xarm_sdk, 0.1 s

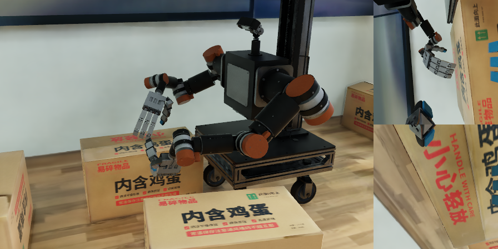R 456 -257 402, 11 -44 -89, -88 -45 12, 141, tips -102 -34 150, -163 -199 128, -135 -219 124, -105 -237 123. L 550 97 425, -5 -88 48, -45 -40 -79, 142, tips -104 36 147, -156 203 128, -125 219 128, -93 232 128. Camera 938 1619 1111, -32 -88 -34, -94 34 0
right.set_servo_cartesian([455.6, -256.7, 401.6, 172.5, -26.0, -59.5])
right.set_gripper_position(843)
right.move_thumb(-101.8, -34.2, 149.5)
right.move_index(-162.7, -198.9, 128.3)
right.move_middle(-135.0, -219.3, 124.4)
right.move_ring(-105.2, -236.7, 122.9)
left.set_servo_cartesian([549.6, 97.1, 425.1, -59.0, -22.1, 163.8])
left.set_gripper_position(833)
left.move_thumb(-103.8, 35.9, 147.0)
left.move_index(-155.7, 202.8, 128.3)
left.move_middle(-125.4, 219.3, 127.6)
left.move_ring(-93.4, 232.4, 127.9)

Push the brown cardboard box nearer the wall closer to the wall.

right.set_servo_cartesian([459.5, -209.6, 409.7, 173.6, -28.2, -57.0])
right.set_gripper_position(850)
right.move_thumb(-102.6, -34.6, 149.4)
right.move_index(-162.4, -198.7, 128.5)
right.move_middle(-134.7, -218.9, 124.8)
left.set_servo_cartesian([534.9, 138.0, 428.5, -58.8, -25.7, 162.3])
left.set_gripper_position(847)
left.move_thumb(-104.5, 35.5, 147.0)
left.move_index(-155.4, 202.4, 128.6)
left.move_middle(-125.1, 218.7, 128.0)
left.move_ring(-93.1, 231.9, 128.2)
